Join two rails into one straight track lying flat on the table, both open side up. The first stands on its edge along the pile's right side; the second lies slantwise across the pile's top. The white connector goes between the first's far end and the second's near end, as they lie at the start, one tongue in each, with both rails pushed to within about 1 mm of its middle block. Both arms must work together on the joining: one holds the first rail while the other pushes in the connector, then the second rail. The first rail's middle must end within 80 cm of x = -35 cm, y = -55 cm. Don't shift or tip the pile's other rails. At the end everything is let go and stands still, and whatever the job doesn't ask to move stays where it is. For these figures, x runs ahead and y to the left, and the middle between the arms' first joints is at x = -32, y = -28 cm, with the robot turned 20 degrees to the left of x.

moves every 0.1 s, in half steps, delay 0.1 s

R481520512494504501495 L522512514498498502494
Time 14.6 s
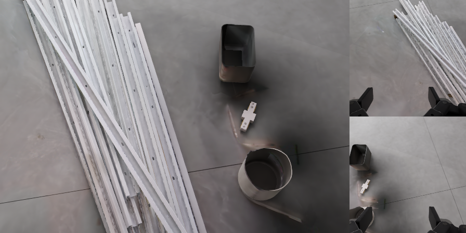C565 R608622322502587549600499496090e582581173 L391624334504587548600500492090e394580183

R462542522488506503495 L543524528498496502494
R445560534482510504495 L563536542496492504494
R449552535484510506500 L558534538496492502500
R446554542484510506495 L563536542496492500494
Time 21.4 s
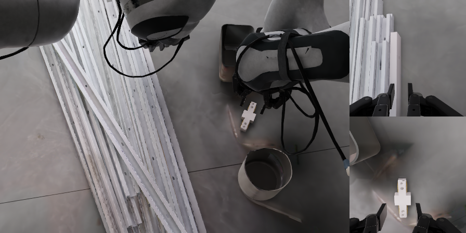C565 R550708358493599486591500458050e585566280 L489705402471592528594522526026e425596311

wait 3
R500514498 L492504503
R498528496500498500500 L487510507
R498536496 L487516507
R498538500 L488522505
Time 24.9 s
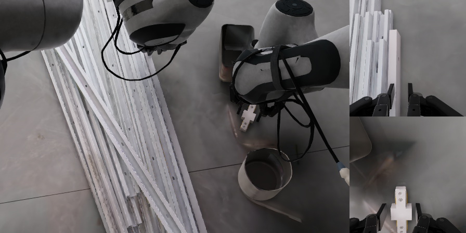C565 R549719357493599486591500459050e584571286 L487711403470591528594522527026e425598312

R502496498500500500460 L506522503
R502496498500500500460 L510522503
R502496498500500500466 L513520505
R502496498500500500467 L513520505
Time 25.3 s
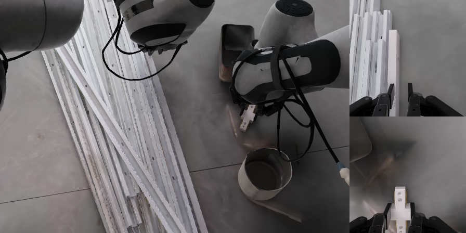C565 R549719357493599486591500459033e584571286 L488711404471591529594522527026e426599312

R502496498500500500467 L512520503
L510520503
L510520501
L508518501
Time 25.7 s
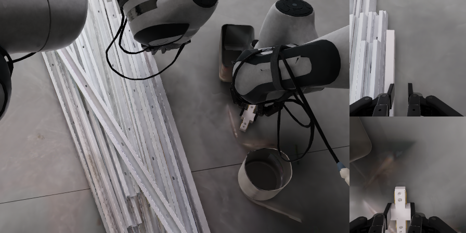C565 R550719357493599486591500459033e584571286 L490711404472591529594521527026e427600313

L506518501
L506516499
L504516500
L504510500
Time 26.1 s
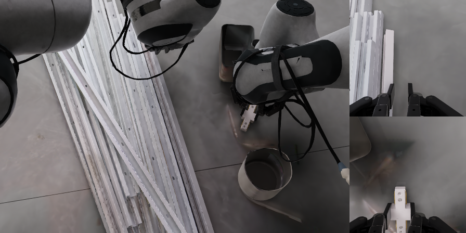C565 R550718357493599486591500459033e584571286 L492712405472591530594520527026e428602313

L504506500
L504500500494498503500
L506496499494500503500
L504496498494500503500
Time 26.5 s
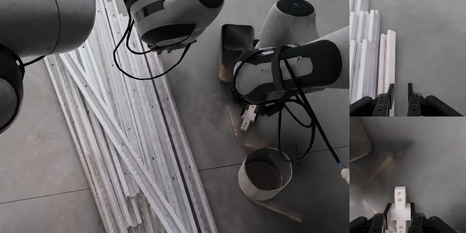C565 R550718357493599486591500459033e584571286 L494713406472591530594519527026e429604313

L500496496494500503500
L499498494494500503500
L497500492494500503500
L497500492494502503500
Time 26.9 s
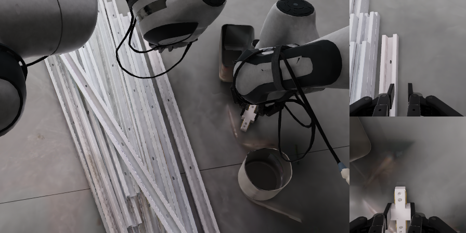C565 R550718357493599486591500459033e584571286 L495712407472591530594520528026e430605313

L499500492494502503500
L499500492494502501500
L501500494
L501500494
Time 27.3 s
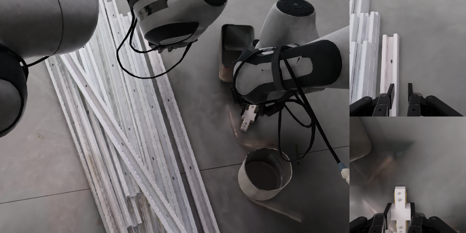C565 R550718357493599486591500459033e584571286 L494712406471591529594521527026e430605313

L500500496
hold
hold
hold
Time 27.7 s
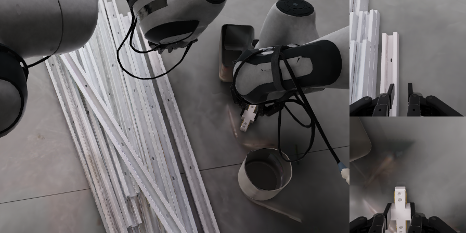C565 R550718357493599486591500459033e584570286 L494712406472592528594521527026e430605313

hold
R500488500 L492500497
R498476500 L483500494
R500460500 L475500493
R500444502 L469500487
R500430502 L470502487
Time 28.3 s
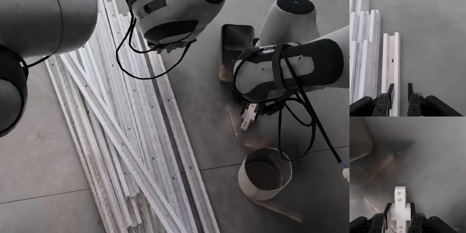C565 R550716357494599486591500459033e584570284 L493713406471592527594522527026e430605313

R498420500 L474502487
R496416498 L481502488
R496416498 L485504488
R496420498 L489504489
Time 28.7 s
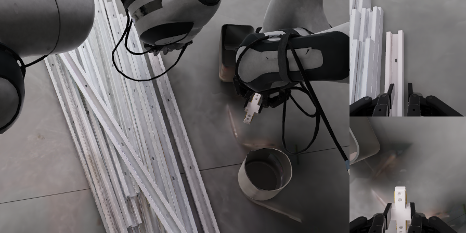C565 R550706358495599486591499459033e584565279 L491715405471592526594522527026e429605313

R496428498 L491504489
R494442501 L491502491
R494452501 L493502493
R492460501 L493500495
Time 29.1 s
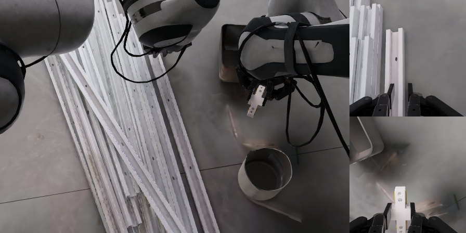C565 R551696357495599486591498458033e584562272 L490716405471592526594522526026e429605314

R492466503 L495500494
R492470503 L495500494
R492470505 L497502494
R490470505 L497502494
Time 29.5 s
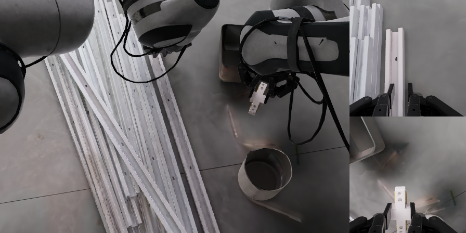C565 R551692357495599486591498458033e584560270 L490716405471592526594522526026e429605314

R491474507498496504490 L497502494
R491480507498496504490 L500504496
R491484507499498506490 L504506496
R491488509 L502504496
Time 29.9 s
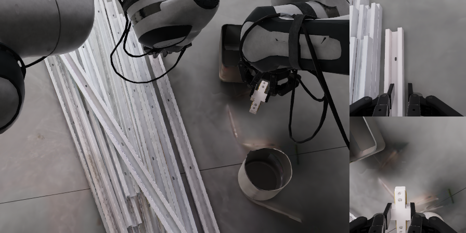C565 R551690356496599486591498458033e584560269 L491717405471592526594522526026e429605314

R491490509 L502502498
R491490509
R493490507
R495494507
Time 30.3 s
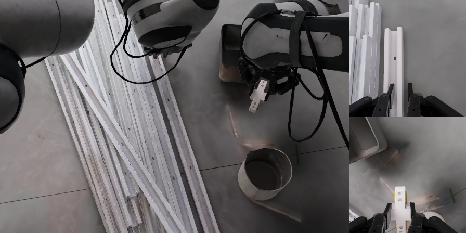C565 R550689357494599486591499459033e584560269 L491717405471592526594522526026e429605314

R498498504
hold
hold
hold
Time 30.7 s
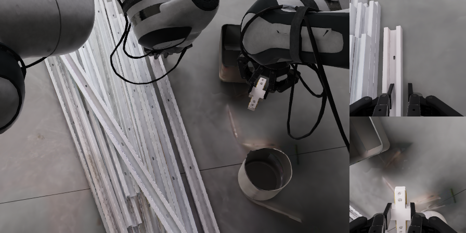C565 R549688357493599486591500459033e584560269 L491717404472592527594521526026e429605314

L496496500
L496496500
L496494502
L496494502
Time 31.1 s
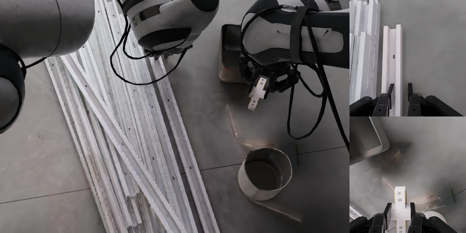C565 R550688357493599486591500459033e584560269 L491718404472592527594521527026e429605314

L496494502
L496496500
L498496500
hold
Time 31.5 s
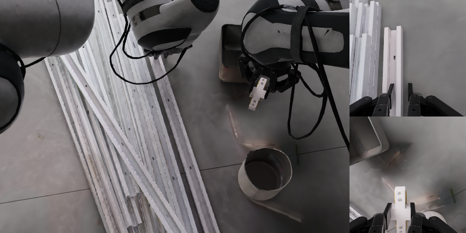C565 R550688358493599486591500459033e584560269 L491717404472592528594521527026e429604313

hold
hold
hold
hold
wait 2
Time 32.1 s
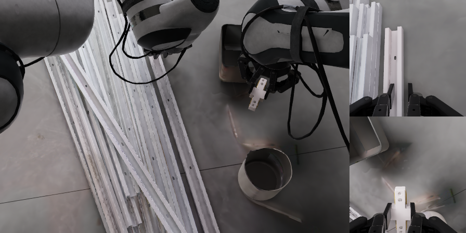C565 R550689357493599485591500459033e584560269 L491717404472592528594521527026e429604313

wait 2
R517498492502488500490 L506502501502500496500
R534498482502474500490 L512502503505502489500
R553498472500466498490 L519500506507502485500
R567496463500462498490 L519500504506504483500
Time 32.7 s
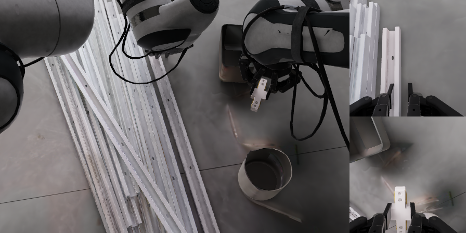C565 R551689357493599485594501466033e585560269 L492717405474592529595519527026e428603313

R574492458502462496490 L521498506508504479500
R580486456504460496490 L525500505508504477500
R582484453503460494490 L524502503508504479500
R581482451505458493490 L526502501510504481500
